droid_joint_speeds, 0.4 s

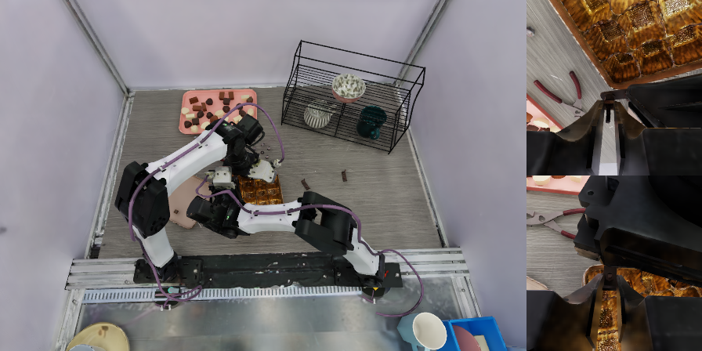R joints 76 125 85 -9 75 38, 269 110 111, 98 -8 -20, -5 -99 15, 14. L joints -38 104 86 -64 4 71, 296 100 119, 7 -15 -99, -94 32 -12, 11. Camera -133 0 939, 45 2 -89, 2 -100 -1

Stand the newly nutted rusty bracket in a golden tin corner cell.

[0.00, 0.01, 0.02, 0.00, 0.00, 0.02, 1.00, 0.00, -0.01, -0.01, 0.02, -0.01, -0.05, 0.68]
